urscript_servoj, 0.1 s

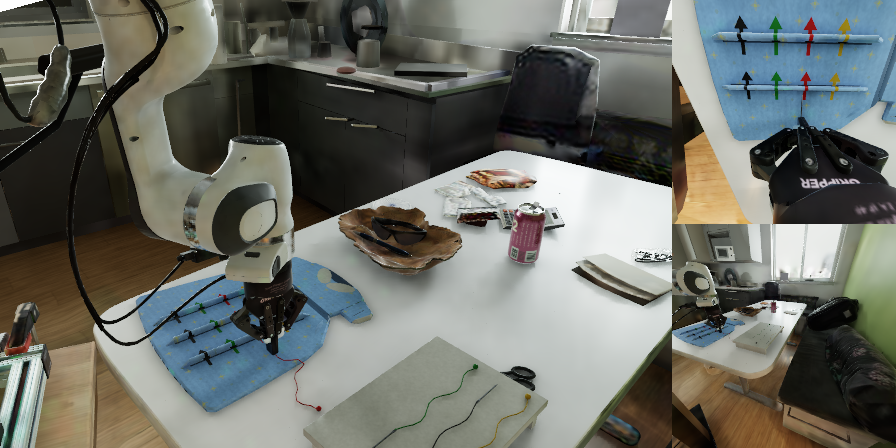R joints -2 23 17 -145 -28 167 115, 417 150 28, 0 0 -100, 97 26 0, 1. Camera 277 -510 572, 32 84 -44, 93 -36 0
servoj([-0.0426, 0.4021, 0.3039, -2.5248, -0.4809, 2.9064, 2.0080])
rq_move(251)

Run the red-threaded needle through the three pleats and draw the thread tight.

servoj([-0.0336, 0.4293, 0.2929, -2.5067, -0.4881, 2.9160, 2.0145])
rq_move(254)
